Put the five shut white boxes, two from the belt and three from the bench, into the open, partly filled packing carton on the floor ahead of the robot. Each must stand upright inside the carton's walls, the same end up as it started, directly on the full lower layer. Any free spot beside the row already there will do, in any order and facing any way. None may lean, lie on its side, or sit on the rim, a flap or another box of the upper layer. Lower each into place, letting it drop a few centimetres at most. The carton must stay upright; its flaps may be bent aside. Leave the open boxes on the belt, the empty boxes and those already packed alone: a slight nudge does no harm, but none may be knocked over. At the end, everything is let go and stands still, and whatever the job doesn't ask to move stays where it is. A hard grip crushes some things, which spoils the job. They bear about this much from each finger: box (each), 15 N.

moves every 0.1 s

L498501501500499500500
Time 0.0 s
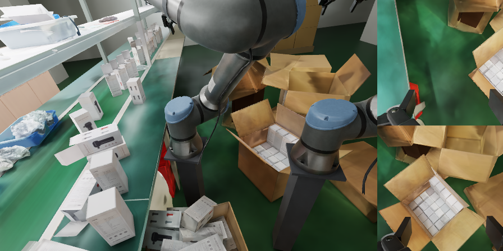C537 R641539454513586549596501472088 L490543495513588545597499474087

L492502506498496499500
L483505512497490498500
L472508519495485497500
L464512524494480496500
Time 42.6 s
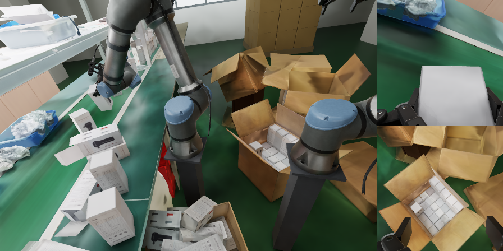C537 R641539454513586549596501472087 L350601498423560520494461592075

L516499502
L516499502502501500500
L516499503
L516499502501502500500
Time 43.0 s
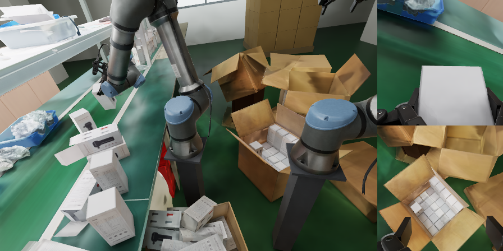C537 R641539454513586549596501472087 L356601498423560522495459591075

L516499502
L516499502501502500500
L517498503
L516499502501501500500
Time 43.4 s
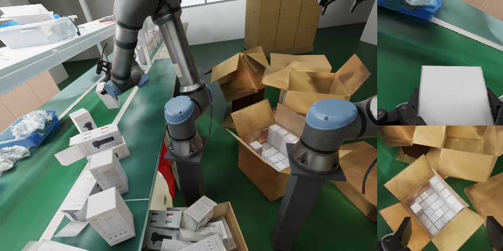C537 R641539454513586549596501472087 L362600499423560524496459591075

L517499502
L516499502501502500500
L510499502
L510499502
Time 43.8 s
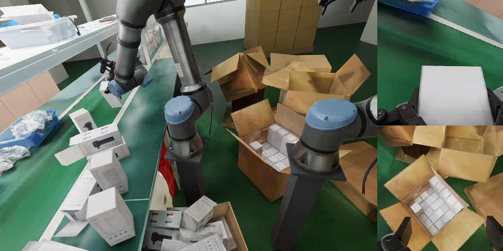C537 R641539454513586549596501472087 L367600499424559526498458591075

L512500502
L517499502500501500500
L516500502
L516499502500502500500
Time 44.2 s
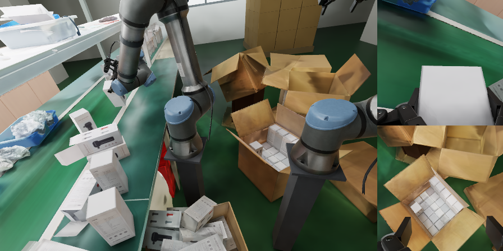C537 R641539454513586549596501472087 L372600500424559527499458591075

L516499502
L516499502
L516499502500501500500
L516500501500502500500
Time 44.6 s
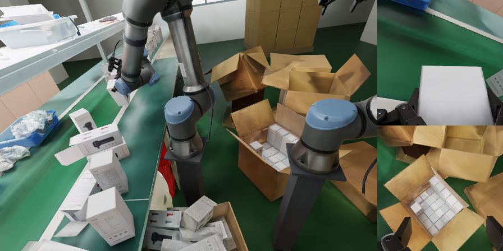C537 R641539454513586549596501472087 L378599501424559528501458591075

L517499501
L517500502500502500500
L517499503
L516500502500502499500
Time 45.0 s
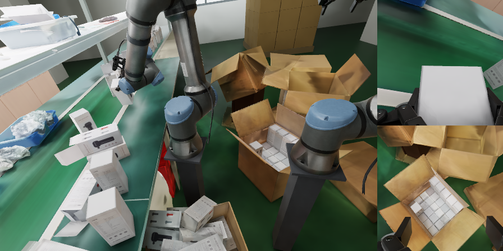C537 R641539454513586549596501472087 L384599501425559530503458591075

L516499502
L516500501500502500500
L517500502
L516500502500502500500
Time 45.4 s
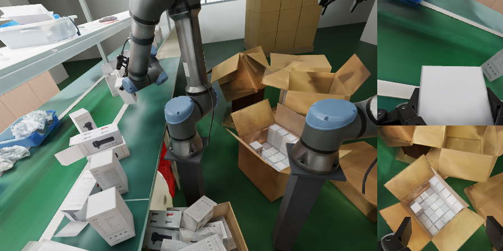C537 R641539454513586549596501472087 L390598502426559531505458591075

L516500502
L516500502500502499500
L517500502
L517500502500502500500
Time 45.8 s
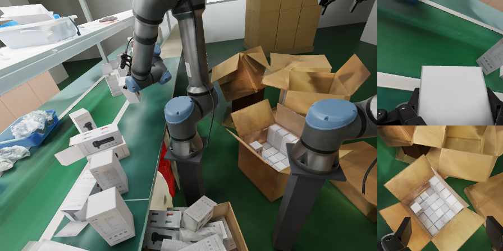C537 R641539454513586549596501472087 L396598502427559533506458590075

L517501502
L516500502500502500500
L516499502500502500500
L516500501
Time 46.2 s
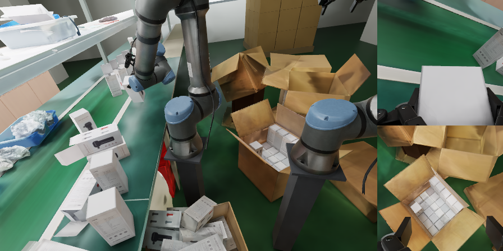C537 R641539454513586549596501472087 L402598503427559535509458590075

L517500501500502500500
L516500501500502500500
L516501502500503500500
L516501502
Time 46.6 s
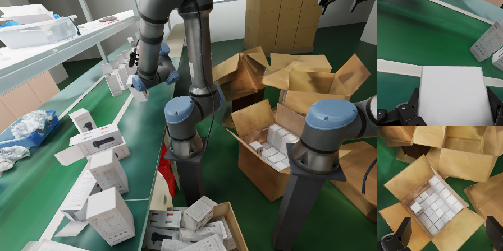C537 R641539454513586549596501472087 L408598504428559537511458590075

L517500502500502499500
L517500501
L516500501500502500500
L516501501500502500500
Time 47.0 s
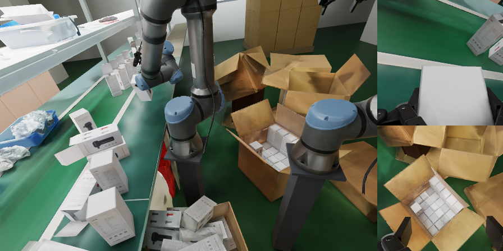C537 R641539454513586549596501472087 L414598504429559539513457590075

L516500502500503500500
L517501502
L517501502499502500500
L516501501500502500500
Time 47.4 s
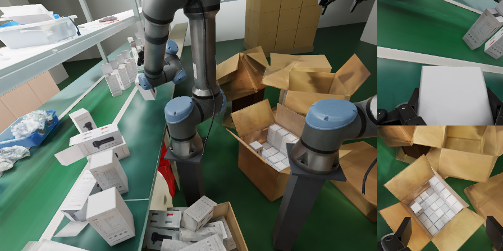C537 R641539454513586549596501472087 L420598505430559540516458589075

L516501501
L516501501500502500500
L517501502
L516502502499503500500
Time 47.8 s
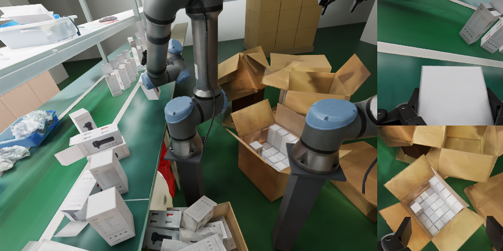C537 R641539454513586549596501472087 L426598505431559542518458589075

L516502502
L516502501500503500500
L517502501
L517502501500502499500
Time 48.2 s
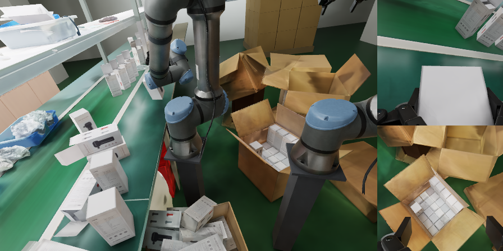C537 R641539454513586549596501472087 L432598506432559544521458588075

L516501502500502499500
L516502501500503500500
L516502502
L516503502500502500500
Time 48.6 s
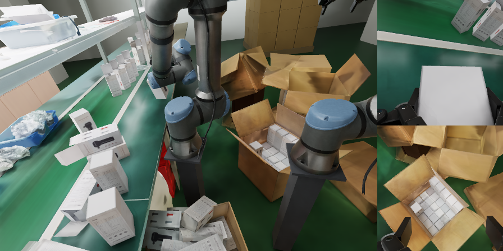C537 R641539454513586549596501472087 L438598506434559546523457587075

L516503502500502499500
L516504501499503500500
L517503501
L516504501499502500500
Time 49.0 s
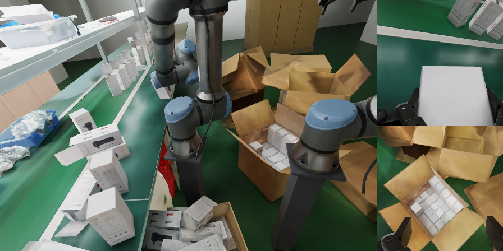C537 R641539454513586549596501472087 L444599507435559548526458587075

L516504502500502499500
L516504502500503499500
L517504502
L516504501500502500500
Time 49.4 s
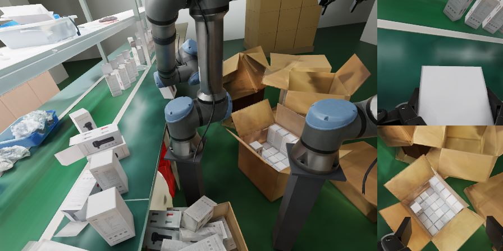C537 R641539454513586549596501472087 L450600507437559550528457586075

L516505501500502500500
L515505501500503500500
L516505501
L516505502499502500500
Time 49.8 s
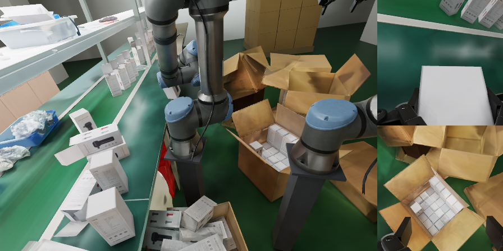C537 R641539454513586549596501472087 L456602508438559552531457585075

L516505502499502500500
L515505502500503500500
L515505501
L516506501500502500500
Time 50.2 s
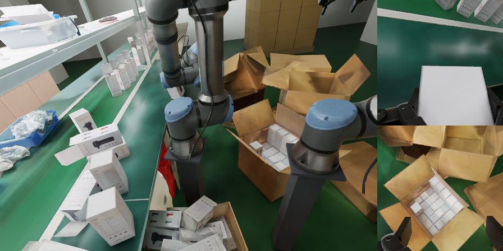C537 R641539454513586549596501472087 L461603508440559554533457584075

L516506502499502500500
L515507502499503500500
L515507502
L515507502500502500500
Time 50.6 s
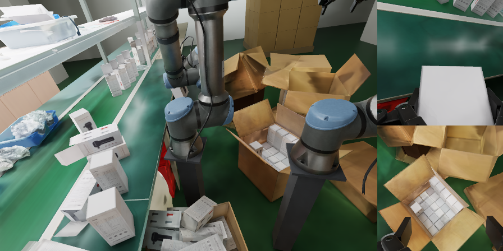C537 R641539454513586549596501472087 L467605509442559555536458583075

L515506502500502500500
L515506502500503500500
L515506501
L515508501500502500500
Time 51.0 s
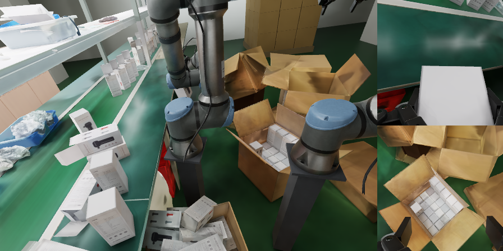C537 R641539454513586549596501472087 L473607509443559557539458582075

L514508501
L514508502500502500500
L515508502500502500500
L515508502500503500500
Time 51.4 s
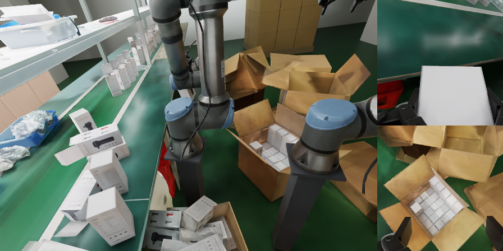C537 R641539454513586549596501472087 L478610510445559559541458581075

L515508502
L514508502500502500500
L514508502
L514509502500502500500
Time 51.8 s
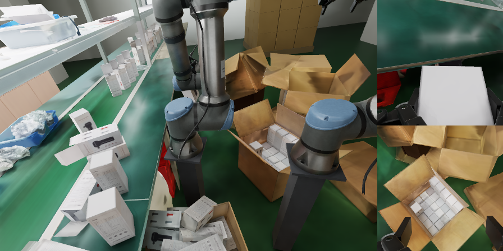C537 R641539454513586549596501472087 L483613510446559560543457580075

L514509502500502500500
L514510502500503500500
L514509501
L514509501500502500500
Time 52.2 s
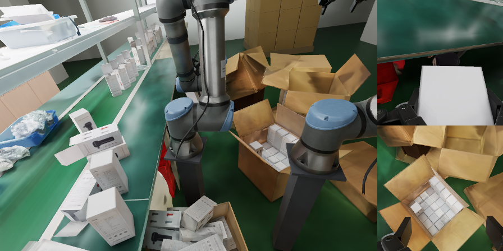C537 R641539454513586549596501472087 L488616511448559562545457578075

L514509502
L513510502499502500500
L513510502499502500500
L513510501
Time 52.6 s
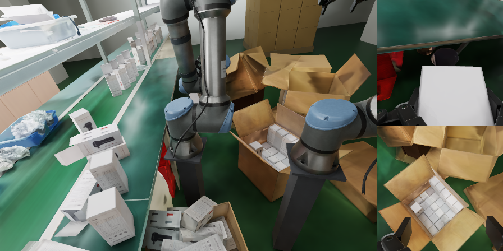C537 R641539454513586549596501472087 L493619511449559563547458578075

L514510502500502500500
L514510501
L513510501500502500500
L513510501500502500500
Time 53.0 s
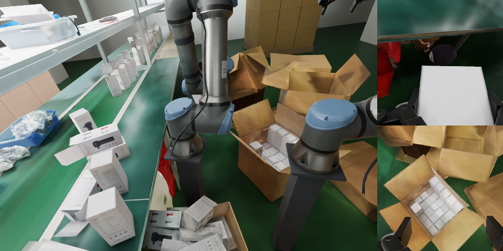C537 R641539454513586549596501472087 L498623511451559564549458577075

L513510502
L514511502500502500500
L513510502500502500500
L513511501
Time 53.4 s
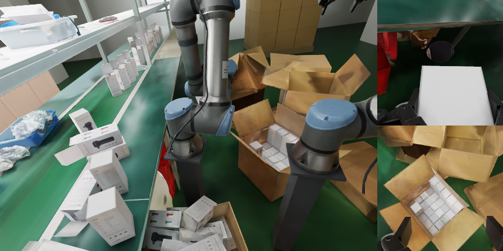C537 R641539454513586549596501472087 L503626512453559565551458575075

L513510501500502500500
L513511501
L512511501500502500500
L513511501500502500500
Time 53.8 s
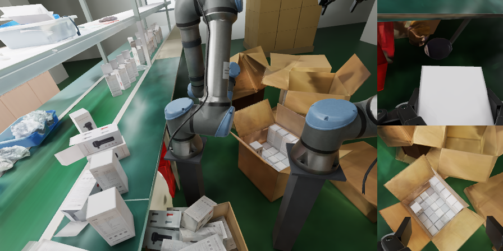C537 R641539454513586549596501472087 L508630512454559566552457574075

L513511501
L513511502500502500500
L513511502
L513511501499502500500
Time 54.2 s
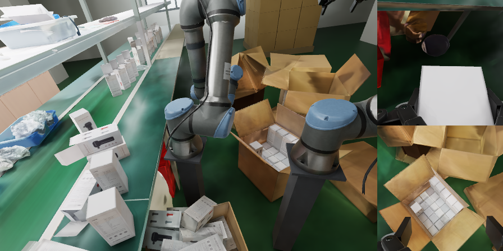C537 R641539454513586549596501472087 L513634513456559568554457573075

L513511501499502500500
L512512500
L513512501500502500500
L513511501
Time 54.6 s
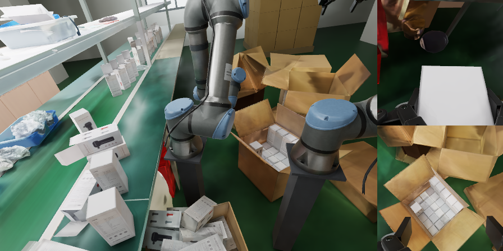C537 R641539454513586549596501472087 L517637513457559568556458572075

L513511501500502500500
L512511501500502500500
L512512500
L513512501500502500500
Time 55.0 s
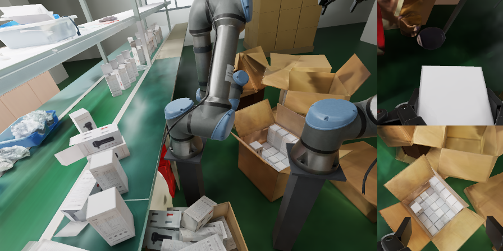C537 R641539454513586549596501472087 L522641513459559569557457570075

L513511500500502500500
L512511501
L513511500499502500500
L513512501500502500500
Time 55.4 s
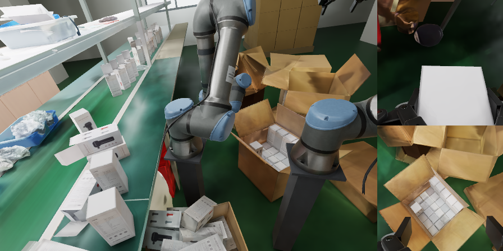C537 R641539454513586549596501472087 L527645514461559570559457569075

L513512500
L513512501500502500500
L512511500
L512512500499502501500
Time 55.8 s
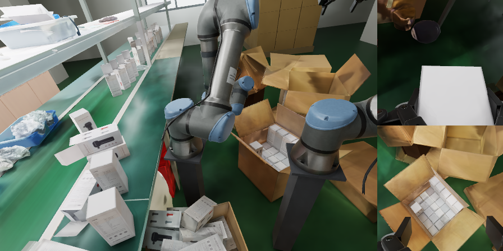C537 R641539454513586549596501472087 L531649514463559571560457567075

L513512500500502501500
L512512500500502501500
L513511501500502500500
L512511501
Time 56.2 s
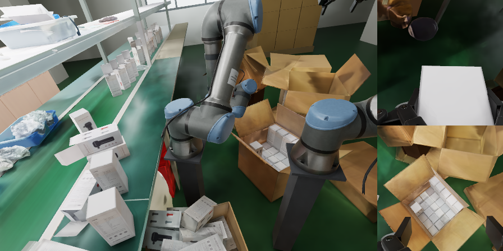C537 R641539454513586549596501472087 L536652514464559572562457566075

L513511500499502500500
L513512500
L513512500500502500500
L513513500500502500500
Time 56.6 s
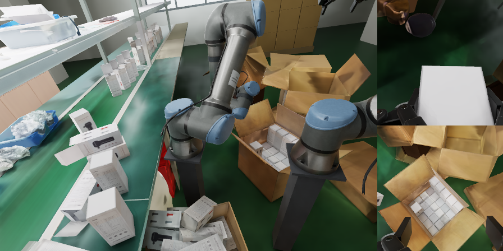C537 R641539454513586549596501472087 L541656514466559573564457564075

L512512500
L512511500500502500500
L512512500500502500500
L512512500
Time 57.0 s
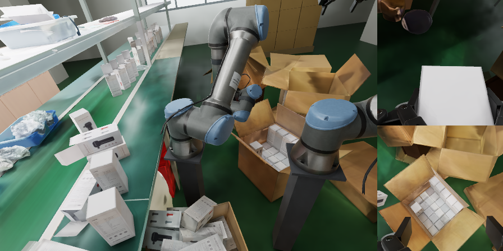C537 R641539454513586549596501472087 L546660514468559574565457563075

L513512501499502501500
L512512500499502501500
L512512500
L512512500500502500500
